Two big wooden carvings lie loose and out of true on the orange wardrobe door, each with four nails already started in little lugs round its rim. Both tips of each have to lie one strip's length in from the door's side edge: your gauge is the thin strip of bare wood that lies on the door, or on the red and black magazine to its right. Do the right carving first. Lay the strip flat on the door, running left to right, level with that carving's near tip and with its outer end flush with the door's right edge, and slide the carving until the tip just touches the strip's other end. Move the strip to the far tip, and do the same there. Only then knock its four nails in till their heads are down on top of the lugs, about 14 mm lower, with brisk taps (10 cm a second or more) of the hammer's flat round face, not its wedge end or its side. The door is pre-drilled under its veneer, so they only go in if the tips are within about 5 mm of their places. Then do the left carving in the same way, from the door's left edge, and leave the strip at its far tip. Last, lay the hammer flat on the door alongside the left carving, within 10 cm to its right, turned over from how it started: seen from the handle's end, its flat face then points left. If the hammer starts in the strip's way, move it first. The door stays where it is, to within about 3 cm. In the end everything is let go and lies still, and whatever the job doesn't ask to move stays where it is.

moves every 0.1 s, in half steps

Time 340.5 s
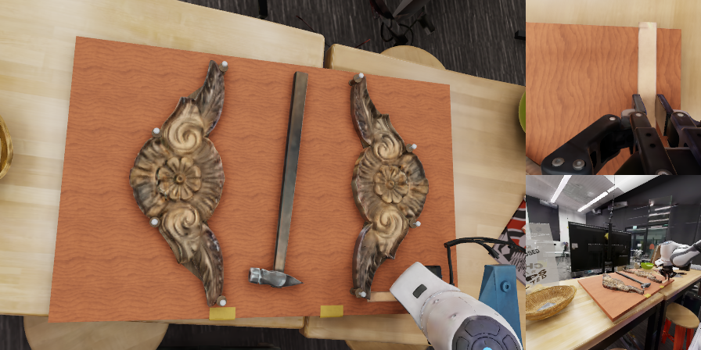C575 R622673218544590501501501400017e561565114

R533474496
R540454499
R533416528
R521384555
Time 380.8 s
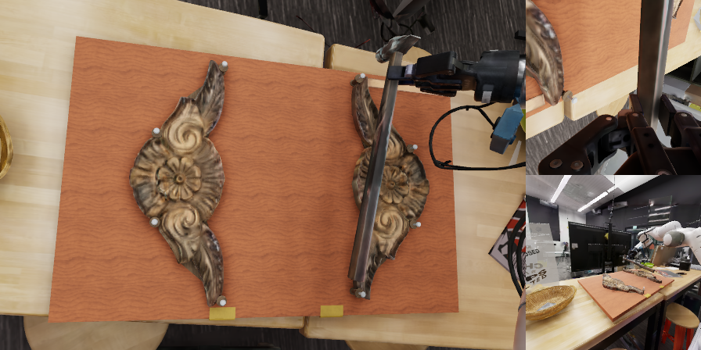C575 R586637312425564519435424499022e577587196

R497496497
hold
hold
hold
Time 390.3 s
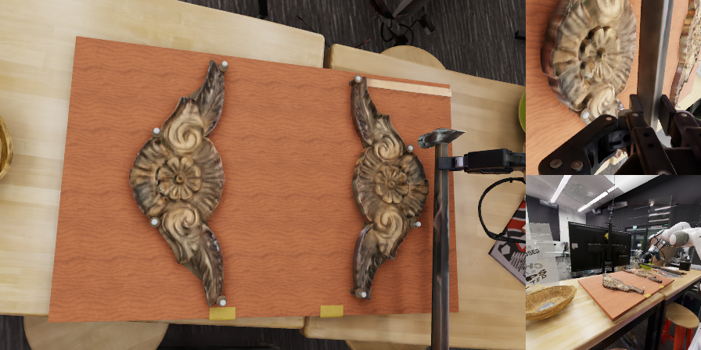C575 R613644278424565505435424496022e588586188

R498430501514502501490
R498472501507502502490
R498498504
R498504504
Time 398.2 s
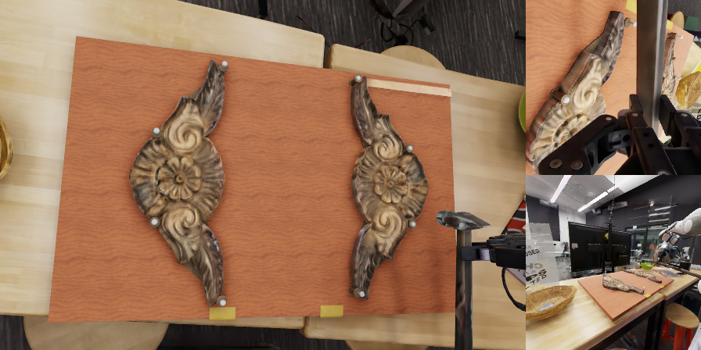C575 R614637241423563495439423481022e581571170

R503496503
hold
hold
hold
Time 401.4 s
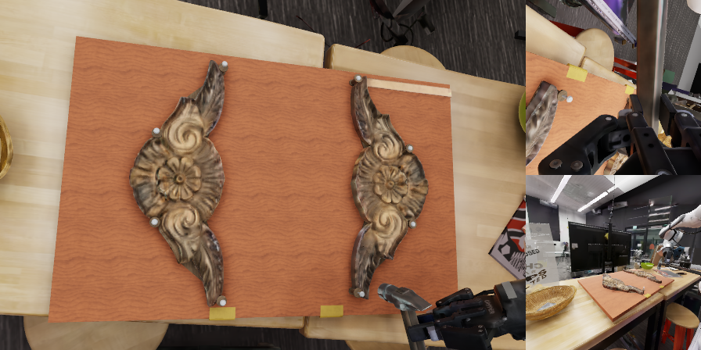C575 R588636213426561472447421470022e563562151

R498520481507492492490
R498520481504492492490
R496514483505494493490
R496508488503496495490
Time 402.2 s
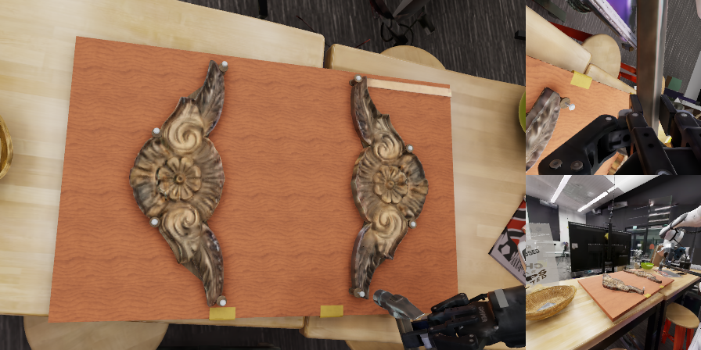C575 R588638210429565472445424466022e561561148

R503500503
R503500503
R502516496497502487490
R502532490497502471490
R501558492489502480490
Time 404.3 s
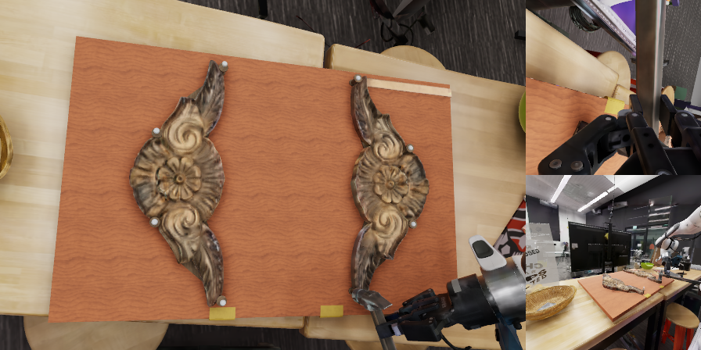C575 R588656209431562463443422475023e564563154

R507436515509502505490
R504394517521504504490
R496358511526504507490
R489380506520504509490
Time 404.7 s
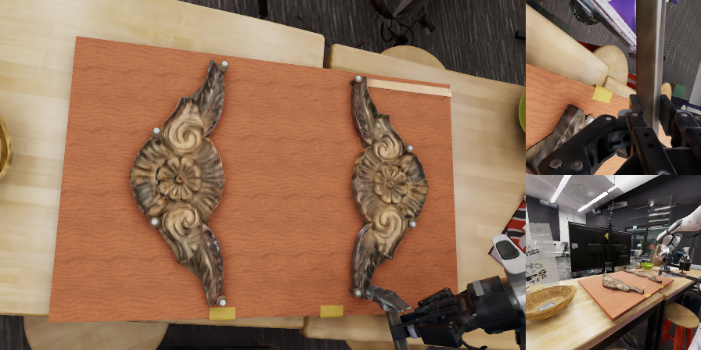C575 R589646210431565468443424469022e563562152

R487418503513504507490
R488458504506502508490
R489480506502502509490
R491488508500502510490
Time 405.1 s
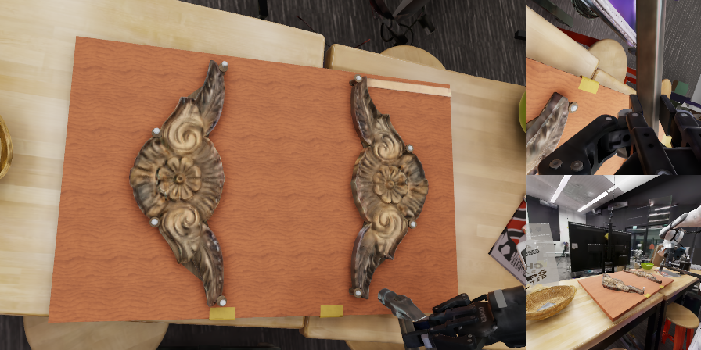C575 R589639210432567471442426465022e561561148

R491488508500502510490
R492490506499502508490
R499492506499502506490
R504494505
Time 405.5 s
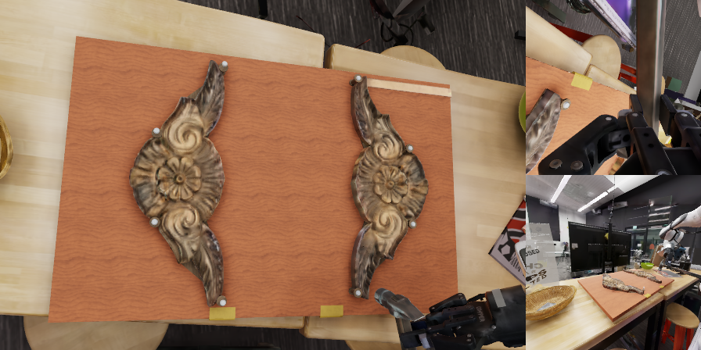C575 R587639210429564471445424466022e561561148

R504496505
R504496505
hold
hold
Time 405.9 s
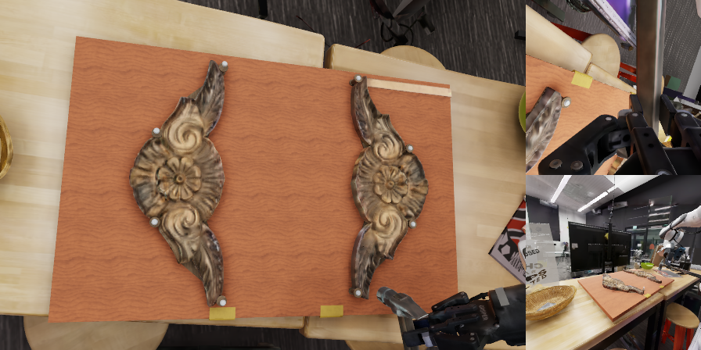C575 R588638211429564471445424466022e562561149

hold
hold
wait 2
R493504526500504500490
R486508555497506500490
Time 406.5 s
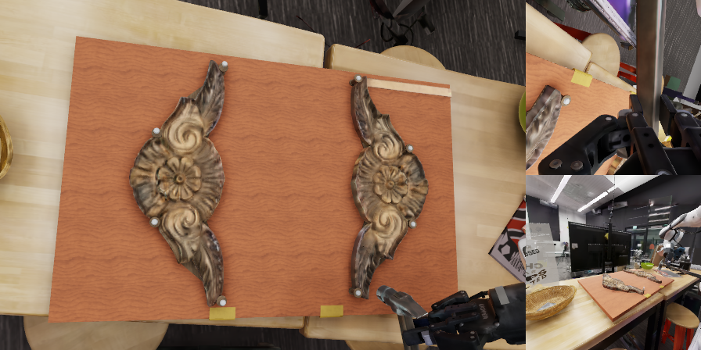C575 R587638212428564472445424466022e562562150

R480510583497510500490
R487512573496508498490
R489516581496510495490
R486518588496510495490
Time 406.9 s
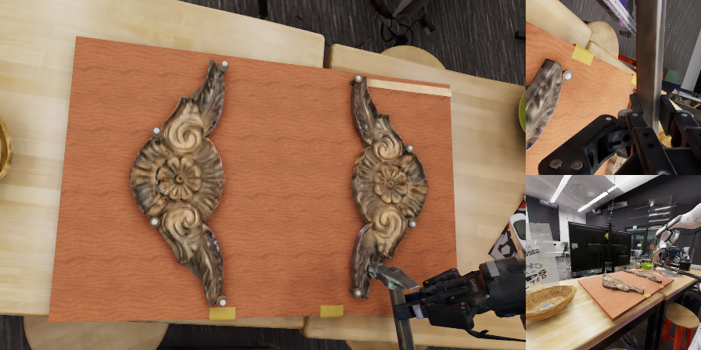C575 R585638220427562473446422468022e564562154

R484518601497512493490
R486516581498510494490
R485516584497510493490
R484516588498512494490
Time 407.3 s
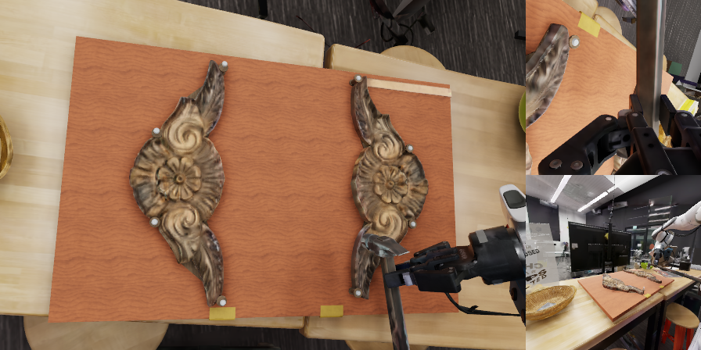C575 R582640232426562475444422471022e566564159

R480516599498514494490
R484514579498510494490
R480516580495510494490
R477516586495512494490
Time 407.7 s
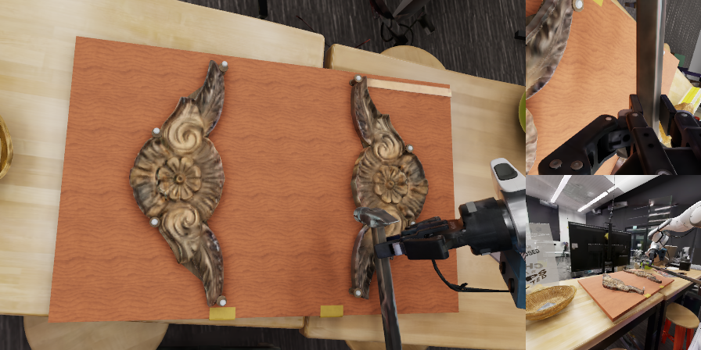C575 R579641244425563478443422474022e568566165

R470518599495514494490
R477516580498512494490
R473516581498512494490
R471516585498514494490
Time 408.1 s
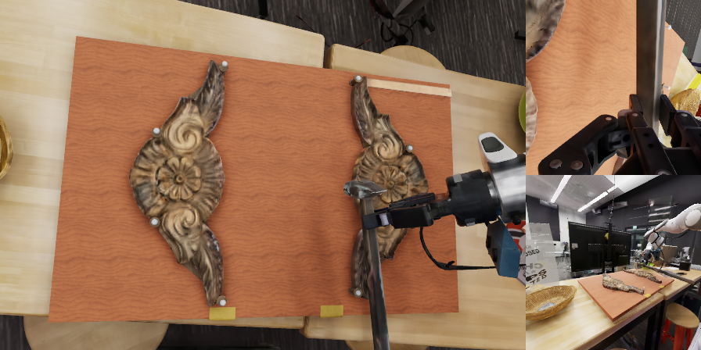C575 R575642254425563480441422477022e569568171

R464516596496514495490
R472514577496512495490
R466516579495512494490
R464516583497514493490
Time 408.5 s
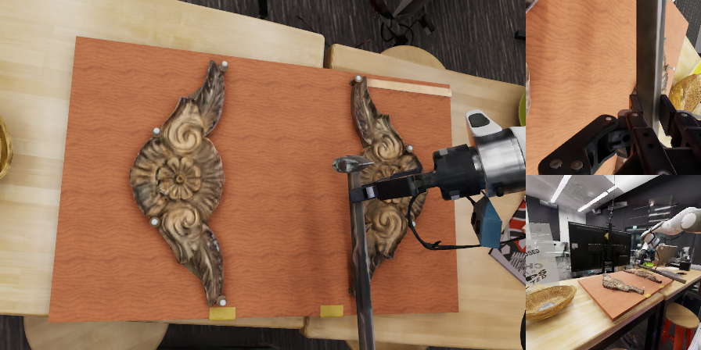C575 R571643263424562482441422480022e570570175

R456516595497514493490
R464514576498512494490
R460516578498512494490
R459516582496514495490
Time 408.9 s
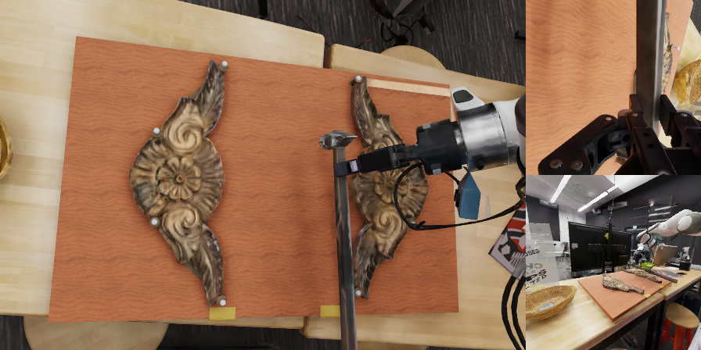C575 R564645274424563484439422484022e570573180

R451516591496516495490
R461514575498514494490
R458516578498514494490
R456516582498514494490
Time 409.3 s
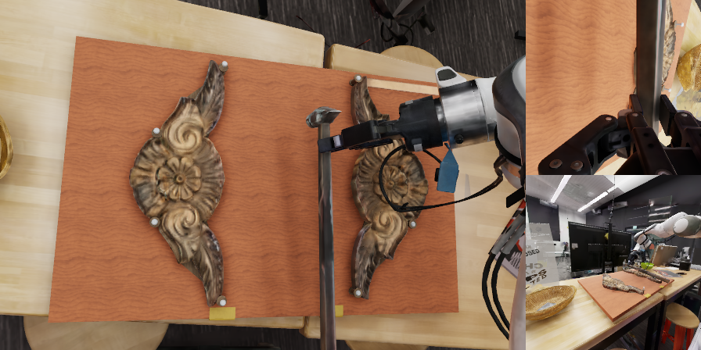C575 R558646284423563487438422487022e570575185

R449516593496516495490
R458514578496512495490
R463532569498512494490
R471546560499510496490
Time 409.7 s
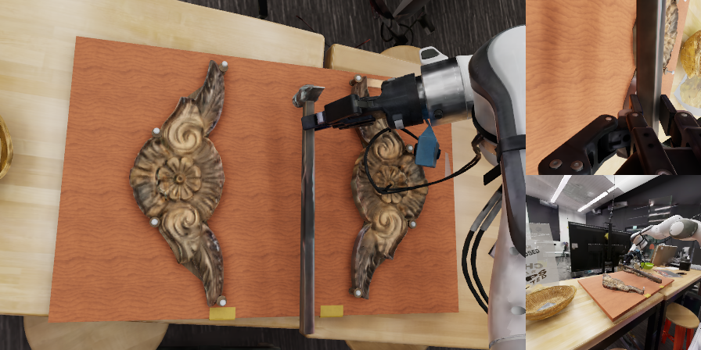C575 R552648292423563489438423490022e570579189

R479544548499510496490
R485548535499510496490
R490548526499508496490
R491546520499508496490
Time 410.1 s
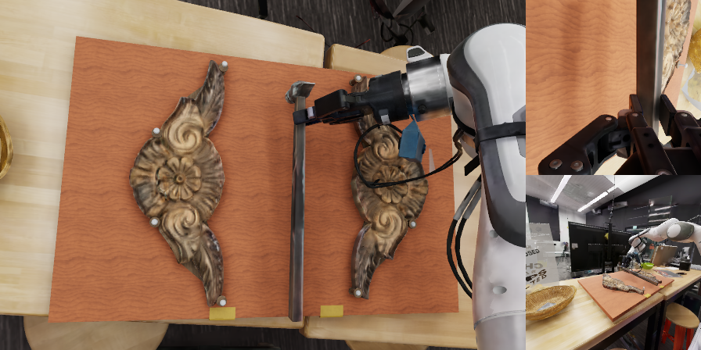C575 R551654295423563489437423491022e570581192

R491534518499506496490
R489532514502506496490
R489530514502506496490
R489530512503504495490
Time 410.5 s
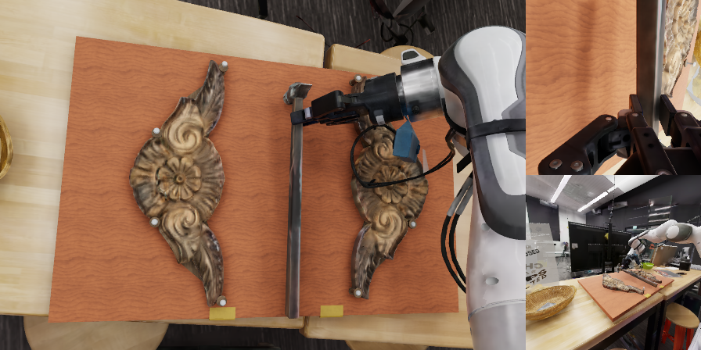C575 R552658296423563489437422493022e571583194

R488530510503504495490
R489532509503504495490
R488530507502504496490
R489530506502504496490
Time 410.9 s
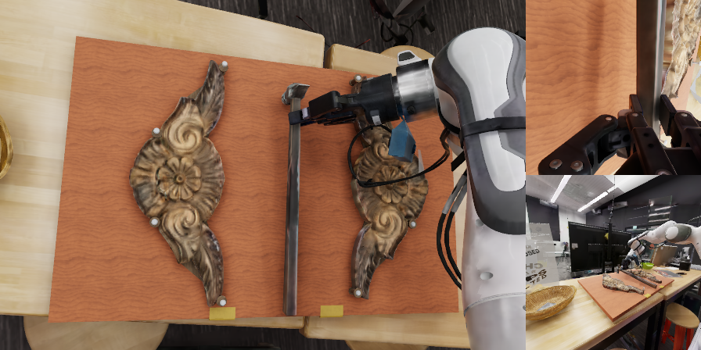C575 R551660297423563489437422493022e571583195

R489526506502504496490
R489520506503504495490
R489516506505504496490
R488512504505504496490
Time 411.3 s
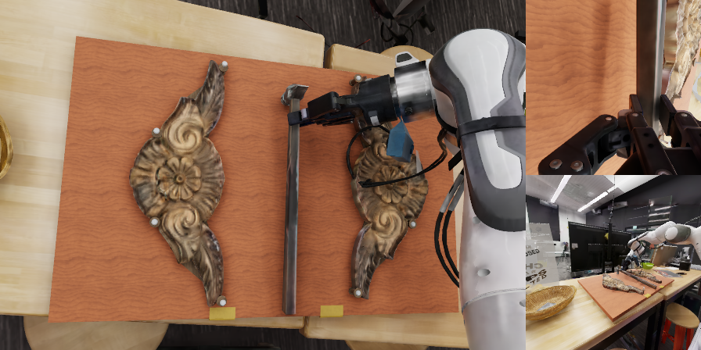C575 R552662297423563489437422493022e571584195

R488512504503504495490
R490512503503504495490
R490510500
R493504498
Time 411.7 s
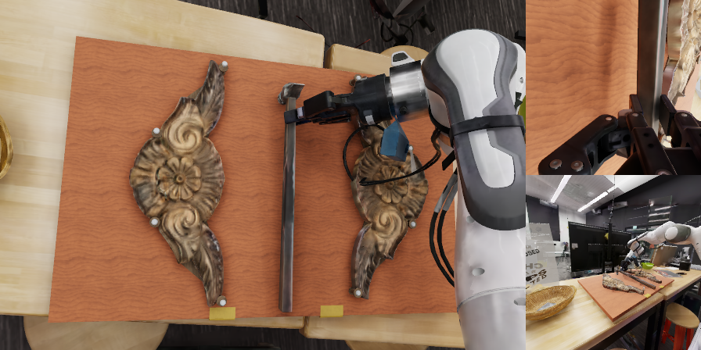C575 R550663298424564491437423493022e570584195

R498502494
R501502494
R503502495
R502502496
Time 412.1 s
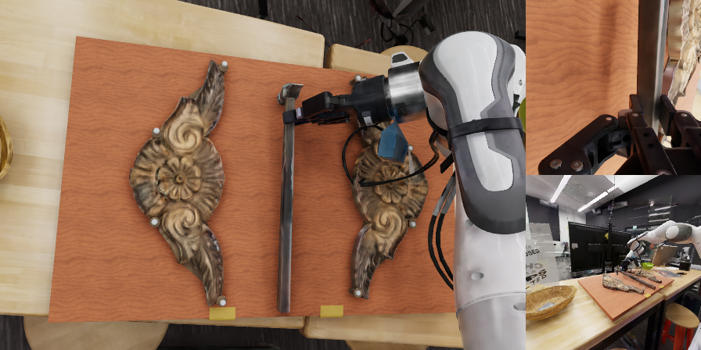C575 R550663298424565492436424493022e569583194

R502502496
hold
hold
hold
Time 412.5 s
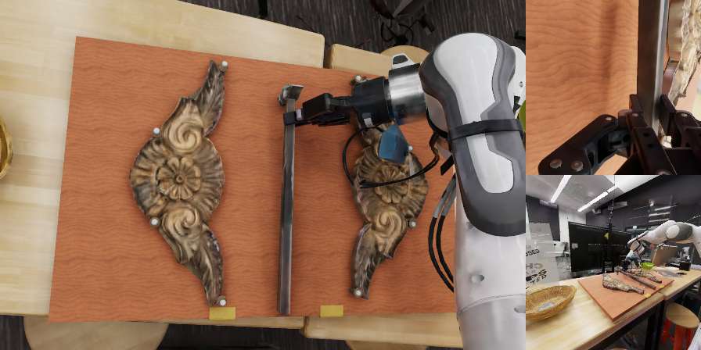C575 R550663297424565492435424493022e569582194

hold
R501502502500500500516
R501500502500500500516
R501500502500500500516
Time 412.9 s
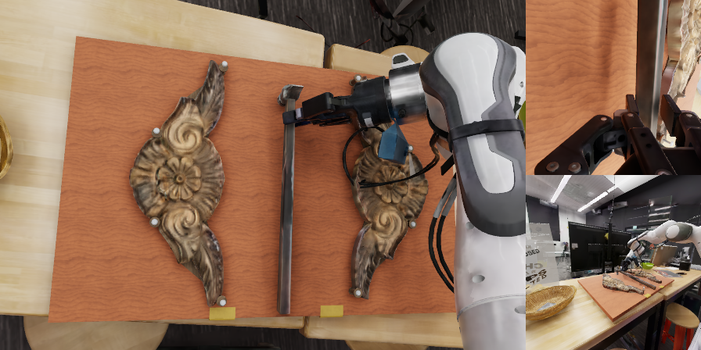C575 R550663297424565492436424493034e569582194

R503502500498500501509
R535480505497500500500
R568454511497502500500
R581452517495516491500
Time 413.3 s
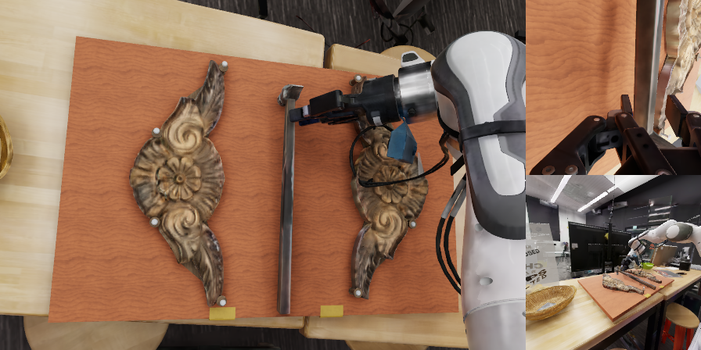C575 R554659298425566494435424493038e570582193

R580462523492530483500
R569482521487538477500
R559496525485544471500
R556508522485546469500
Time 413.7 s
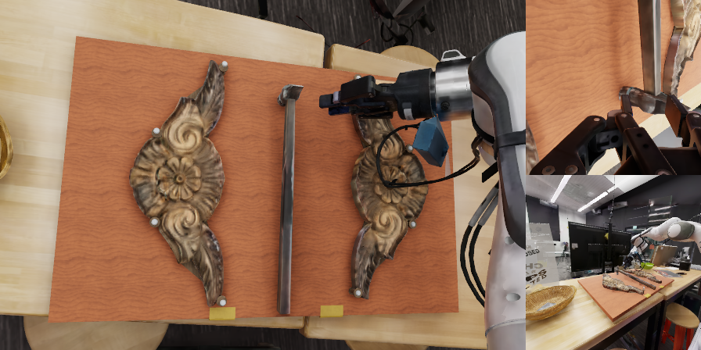C575 R564655303429570504430429505038e570580191

R555514517484548467500
R555514514484548467500
R556514512484548467500
R556512512484550467500
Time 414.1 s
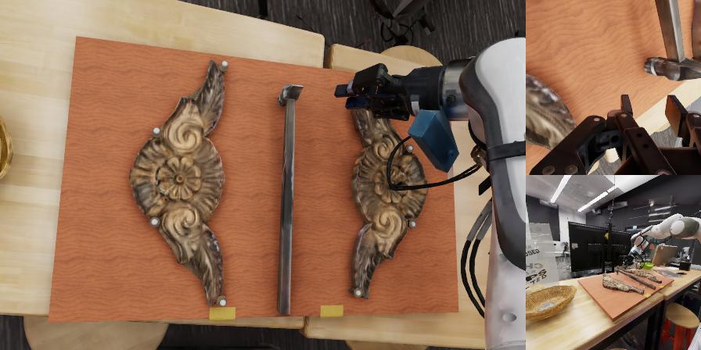C575 R573655308444581517424442529038e567576187

R557512513485550466500
R557512513485550466500
R557512513485550466500
R555512514484550467500
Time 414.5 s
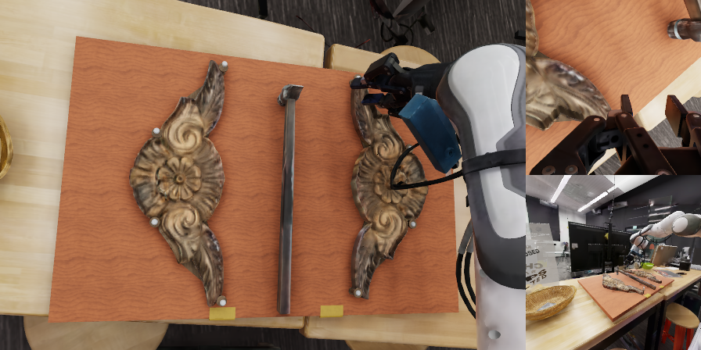C575 R581655311460588524426453548038e565574185

R557512516485550469500
R558512517486548467500
R559512519486548467500
R559512522486550467500
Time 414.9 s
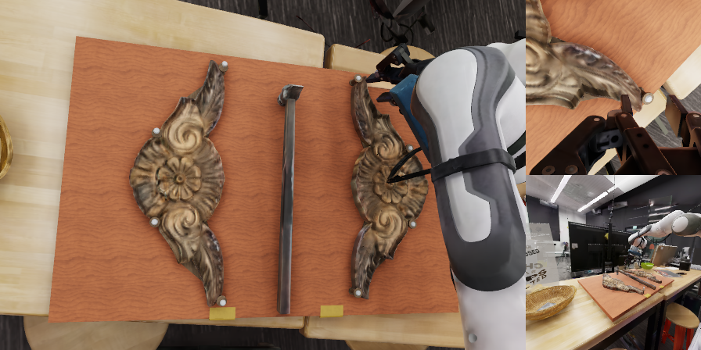C575 R590656314482595526436468570038e562574185

R560510526486550467500
R561514531488550466500
R561516538488550466500
R561522541490550465500
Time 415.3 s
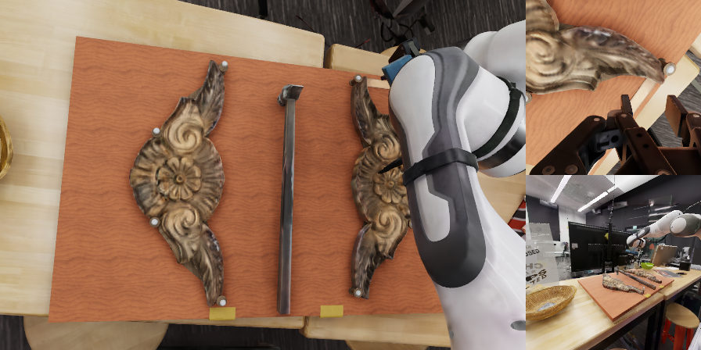C575 R597656315501597523452481586038e559575187

R559528545490550465500
R558534543488550463500
R555538543488550463500
R549540538487548464500
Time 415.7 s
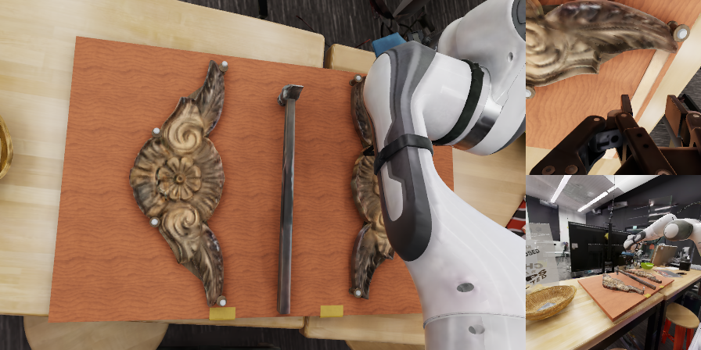C575 R604659318517597517469488594038e557579192

R544538532486544467500
R538534528487538472500
R533530525490532475500
R529526520490526478500
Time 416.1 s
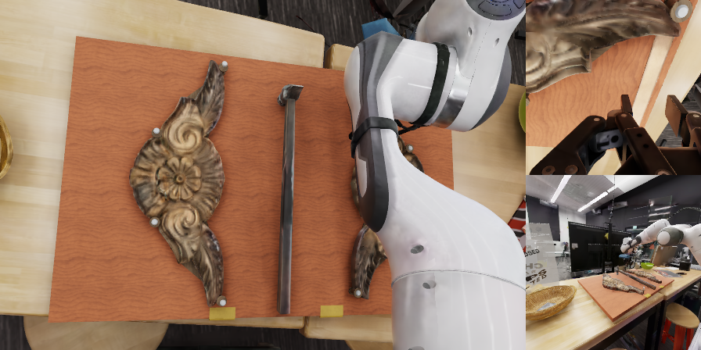C575 R608664321531595508489495599038e555586200

R525524518491522479500
R523522515491520479500
R521522514491520479500
R519520513491518482500
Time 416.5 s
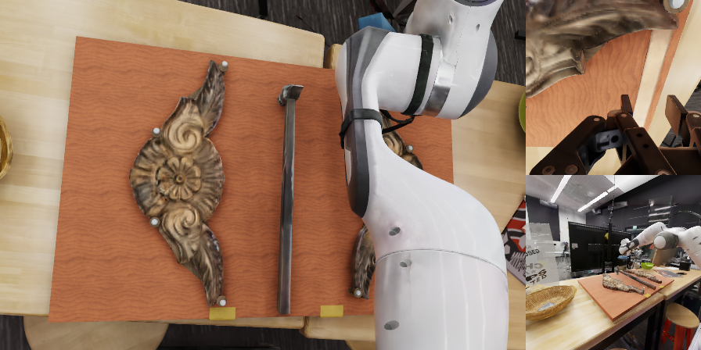C575 R610666321536593504496497600038e554590204

R516516513493514485500
R514512511494510487500
R512508508494506489500
R509506505494504489500
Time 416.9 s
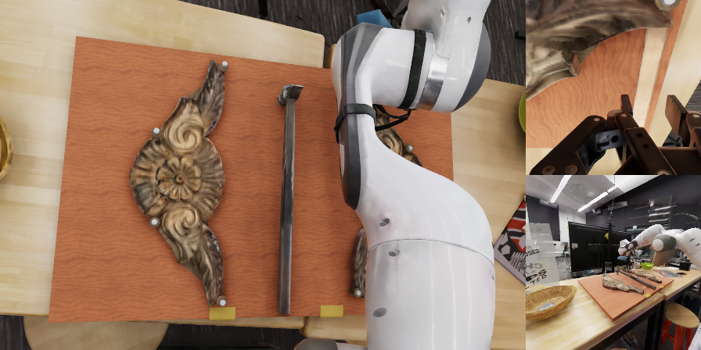C575 R611667323538592502501498600038e553593206

R508506504494504489500
R508508504494504489500
R505508506494502492500
R503506507496502495500
